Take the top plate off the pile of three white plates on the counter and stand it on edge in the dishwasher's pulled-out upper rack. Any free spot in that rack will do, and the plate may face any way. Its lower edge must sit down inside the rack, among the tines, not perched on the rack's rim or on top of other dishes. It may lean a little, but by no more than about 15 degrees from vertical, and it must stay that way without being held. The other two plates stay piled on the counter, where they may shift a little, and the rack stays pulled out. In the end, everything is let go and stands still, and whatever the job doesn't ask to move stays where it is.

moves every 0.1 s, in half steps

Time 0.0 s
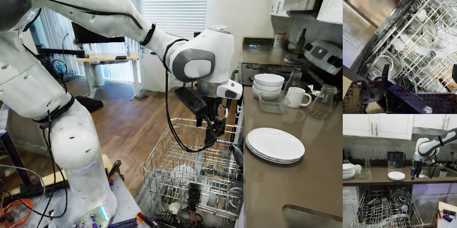C530 R531601386499600508460492591088e423496347

R530498500500494500460
R560496501497490499460
R560496501497490499460
R579498502497486499460
R591498504498484501460
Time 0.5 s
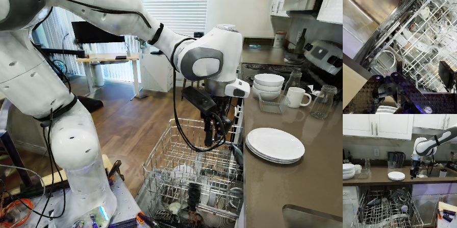C530 R538600385499600507456494589051e428496350

R600498504498482501460
R610496508498482501470
R612496509498480501479
R609496511498480501489
R608496509499480503500
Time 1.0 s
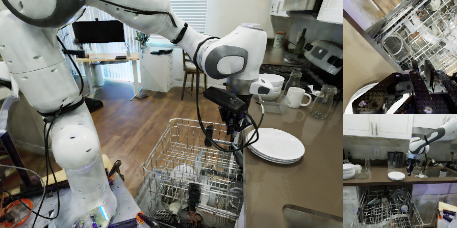C530 R555600385501600505447496585016e443496356

R608494509497480504500
R603494509497480504500
R605494508497480504500
R605494508497480504500
R604494506498480505500
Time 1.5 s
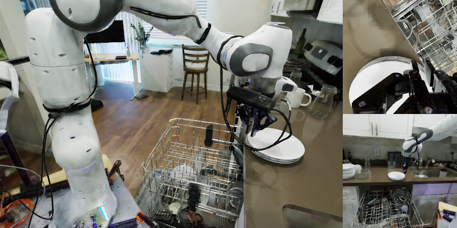C530 R573599386501600503438498578017e458500364

R606494505497480504500
R609494503497480504500
R607494503499482503500
R608494502499480503500
R608494502499480503500
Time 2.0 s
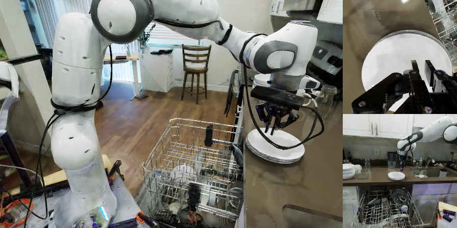C530 R590598387501600502430500572017e472507369

R602494503499482503500
R580496504500486504500
R568498508500486504500
R559496508500488504500
R554494507502488503500
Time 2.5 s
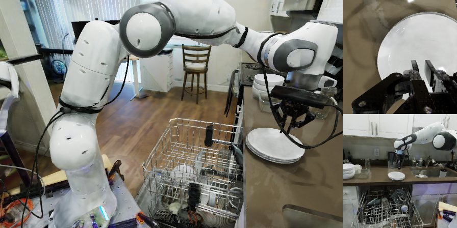C530 R603598386500600500425500566017e483515372

R550494507501490502500
R541496505503490501500
R535496506504492503500
R531496506504492503500
R528496505504492503500
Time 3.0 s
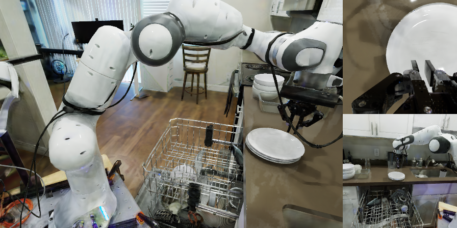C530 R609598387501600499423501564017e489520373

R528496505502492503500
R523498505502494503500
R517498506504494503500
R512498505504496503500
R506498503504496503500
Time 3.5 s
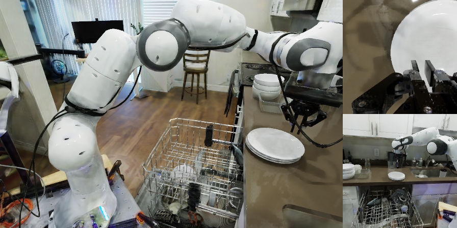C530 R612598387500600498422501563017e492523373

R505496504504496503500
R502496503504496503500
R504496503
hold
hold
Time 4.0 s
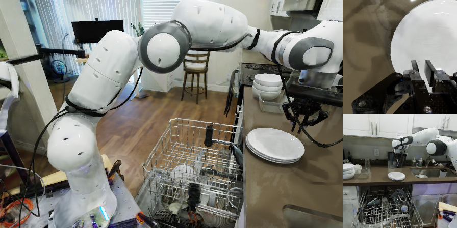C530 R612597387499600500421500561017e493524373

hold
hold
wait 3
R517520486
R536538473
R541544471
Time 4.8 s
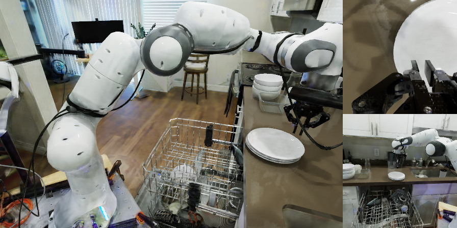C530 R614599385499600500421499561017e495526373

R546560468
R550570470
R542556481
R534550491
R522544499
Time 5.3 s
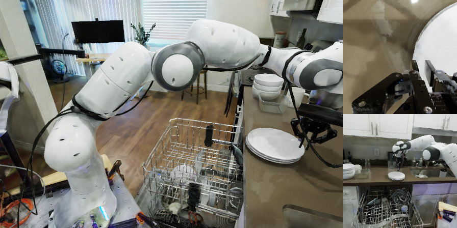C530 R619611380497600500421498562017e501535371

R518538504
R514536504
R505530509
R497524511
R486516517
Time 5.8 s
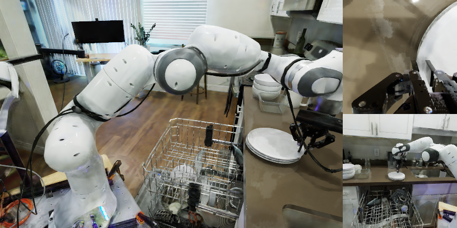C530 R620616381498600500421498561017e502537371

R478514519
R468516525
R458516528
R450516530
R442514532
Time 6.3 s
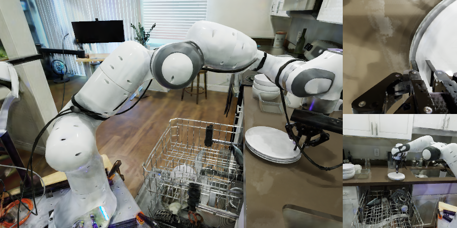C530 R618617385500600501420499560017e500533373

R436514533
R434514534
R438504528498506501500
R443494520498506501500
R452478513497506499520
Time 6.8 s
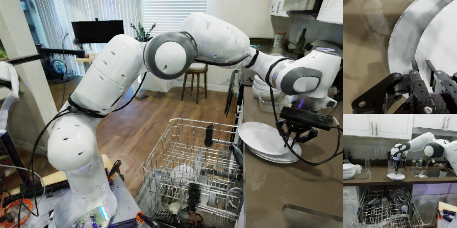C530 R612617390499600502420498559018e495528375

R461462508496506497520
R455456514488506486516
R444456522481506478507
R425458534471506468500
R407460542468506463500
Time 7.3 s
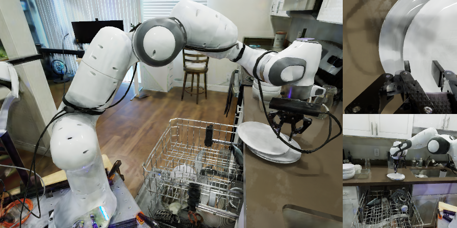C530 R608610395509599493421511560036e487520377

R414470531476504470500
R408474528478504469500
R409474521476504465500
R404476526472504458500
R397478541473502455500
